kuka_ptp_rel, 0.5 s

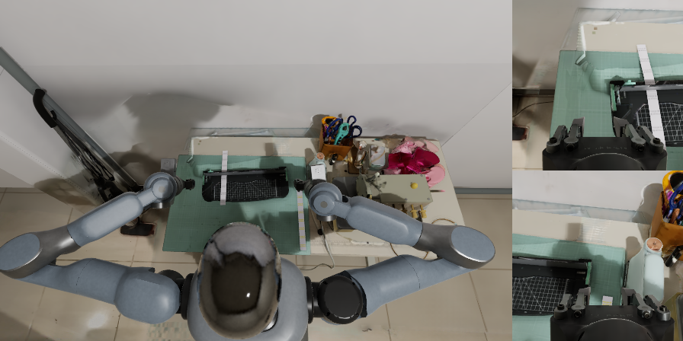R joints -150 -20 118 137 135 -24 68, 432 -183 164, 58 9 -81, 15 -99 0, 45. L joints -52 -12 87 -130 -143 29 -64, 424 273 132, 45 0 -89, 1 -100 0, 43. Camera -27 -36 1157, 45 3 -89, 3 -100 -2

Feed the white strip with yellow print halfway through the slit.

R: PTP_REL {A1 -1.33, A2 -3.73, A3 -9.44, A4 -0.67, A5 -2.90, A6 8.82, A7 0.91}
R: GRIP(43.5)
L: GRIP(43.1)
